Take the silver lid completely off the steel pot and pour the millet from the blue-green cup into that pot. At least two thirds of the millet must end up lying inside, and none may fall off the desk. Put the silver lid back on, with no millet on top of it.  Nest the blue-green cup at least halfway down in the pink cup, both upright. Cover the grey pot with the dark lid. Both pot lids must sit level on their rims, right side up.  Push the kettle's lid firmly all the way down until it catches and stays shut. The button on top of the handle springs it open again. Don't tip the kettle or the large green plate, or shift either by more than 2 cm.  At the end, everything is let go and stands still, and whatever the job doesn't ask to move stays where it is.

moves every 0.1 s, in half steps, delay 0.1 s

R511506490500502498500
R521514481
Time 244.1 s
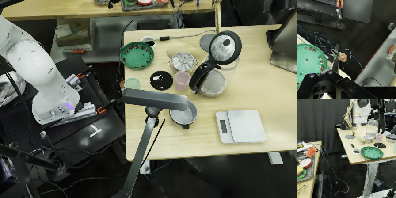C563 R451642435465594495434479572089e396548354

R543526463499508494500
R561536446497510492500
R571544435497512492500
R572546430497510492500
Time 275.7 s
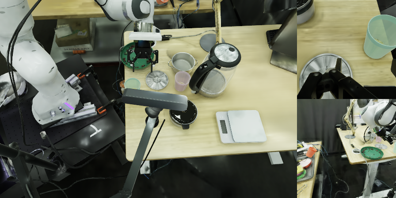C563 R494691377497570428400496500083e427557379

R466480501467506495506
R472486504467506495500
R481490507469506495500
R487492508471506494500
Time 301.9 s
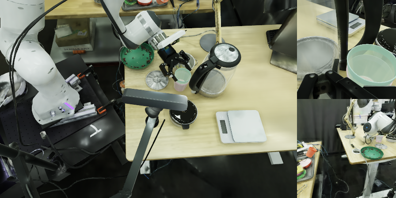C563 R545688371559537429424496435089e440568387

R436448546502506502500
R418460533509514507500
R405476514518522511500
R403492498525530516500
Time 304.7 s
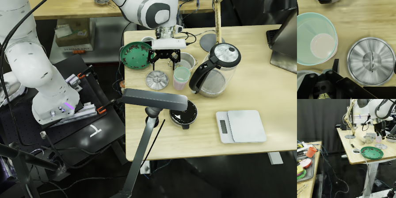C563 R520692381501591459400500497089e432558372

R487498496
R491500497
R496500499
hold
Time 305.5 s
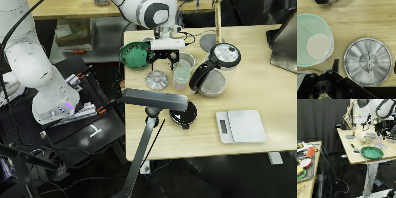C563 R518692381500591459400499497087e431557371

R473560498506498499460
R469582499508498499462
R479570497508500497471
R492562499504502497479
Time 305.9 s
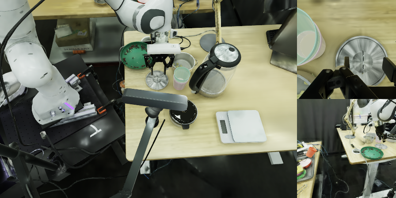C563 R513698380499592461400497495054e432557371

R504550501501502496488
R511540504501502494500
R513536504501502494500
R512528502501502494495
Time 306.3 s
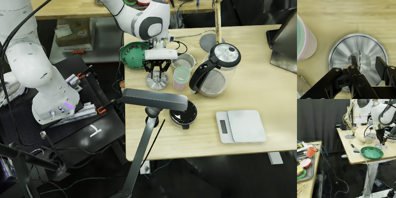C563 R511704380499593462400496495037e434559372

R514520502499504494495
R514516500499504494492
R514514502499504494495
R514514502499502494491
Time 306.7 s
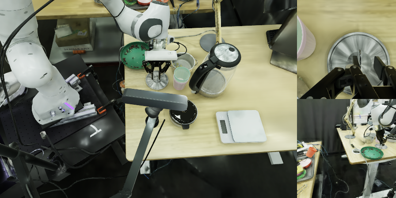C563 R511705380498593462400496495030e435559373

R514512502499502494500
R514512500499502494491
R512508498499500496495
R512504498498500498479
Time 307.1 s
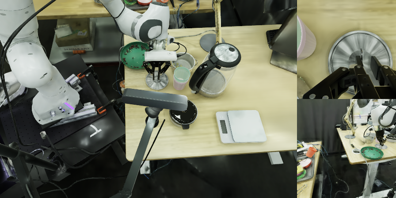C563 R512707380500593463400498496020e436560373

R510500497498500498483
R508498499498500498486
R504498497500500500495
R500484500
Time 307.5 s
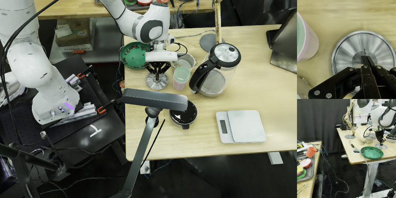C563 R513707380500593462400499496004e436560374

R498472500
R498440512500498500500
R493412523500496502497
R493384546500492502497
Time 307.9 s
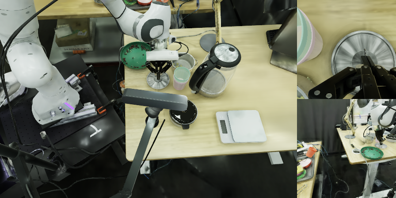C563 R515705380501593462400500497004e435560373

R492372568501490504497
R500390579501488506497
R505420576501488508497
R508450566501490508497
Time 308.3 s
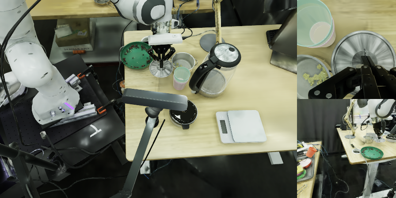C563 R518689389505592461400503493004e429556371

R508470551501490510497
R499486536501494510497
R501496530501494510497
R502504530501494510497
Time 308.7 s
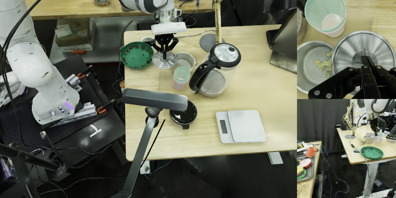C563 R521683395507592462401503490004e429556372

R502506530502494512497
R502506530502496512497
R500506528501496510497
R500504528501496510497
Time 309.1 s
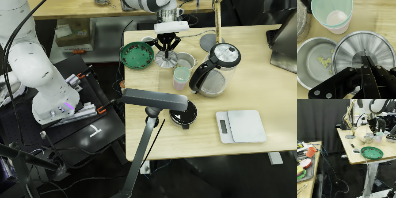C563 R524684397507592462401503489004e431557374

R498504529501494510497
R496502527501494510497
R491502522501496510497
R487500518501496510497
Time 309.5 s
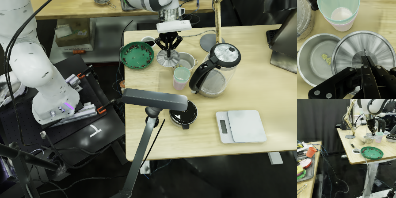C563 R526685399508592461401503488004e433559375

R484500517503498510497
R482498515503498510497
R482498515503498510497
R484496513501496508497
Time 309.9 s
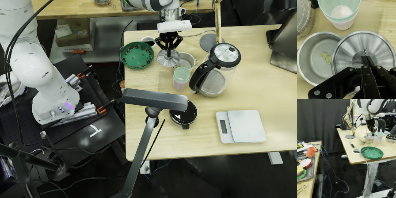C563 R526685400506592462401502488004e433559375

R489498508
R495498505
hold
hold
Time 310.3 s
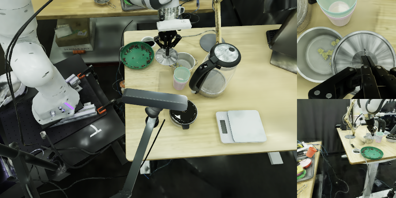C563 R524685401504593462401499486004e433559376

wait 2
R512502496
R524504496
R552510496
R578516494
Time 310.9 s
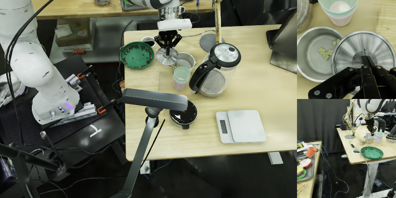C563 R525685401504593463401499486004e434560376

R580520494
R590526493
R594530496
R577526499
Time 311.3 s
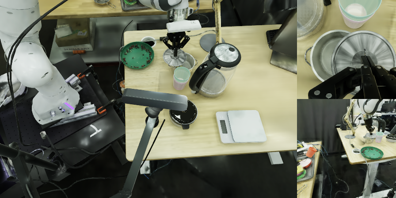C563 R536686401505593463401499486004e439564378

R562528499
R552528498
R536528499
R526528498
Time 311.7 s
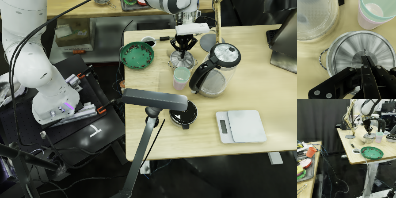C563 R544689401504593463401499486004e445569381

R516524498
R512520498
R510512497
R510508497
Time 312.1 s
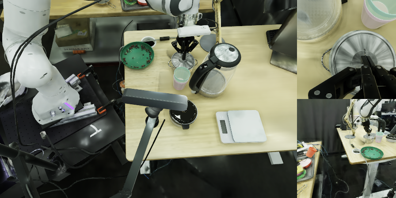C563 R546692401504592462401498486004e448571382

R508506497
R508506497
R508506497
R508506497
R508504499502502500528
R506504501502502500528
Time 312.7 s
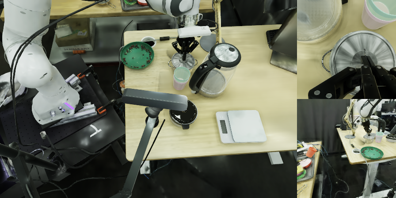C563 R546693400504592462401498486005e448572382

R505490503502500500525
R500480502500500500517
R498450502500500500525
R494424499500500500517
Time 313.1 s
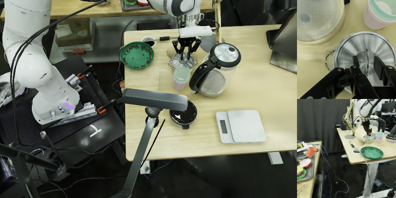C563 R548692400504593463401499487032e448572382

R487394496500500502540
R481376495500500502537
R479390493500500502540
R477412493498500502531
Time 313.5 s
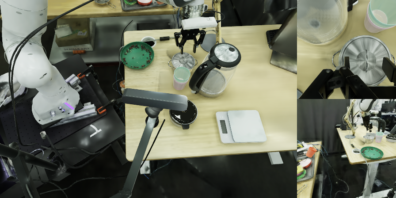C563 R549679401505593463401500486062e445569380

R477448495499500504523
R477476497499500504514
R480490499499500504506
R480494499
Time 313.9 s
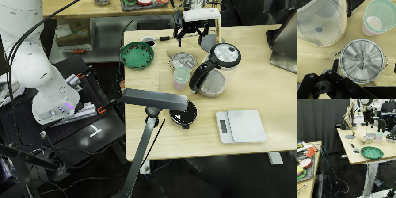C563 R549671400505593464401500486089e442565378

R480494499
R482494499
R484494498
R488494498
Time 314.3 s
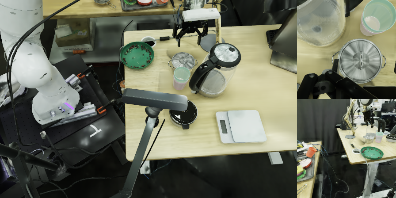C563 R548671400504593463401499486089e442565378

R490494498
R491496497
R493500497
R496502499
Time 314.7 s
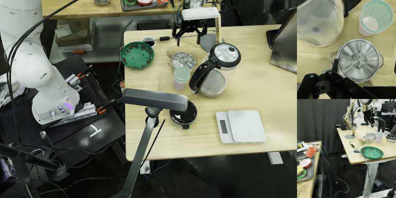C563 R547670400504593463401498486089e441565378

hold
hold
hold
hold
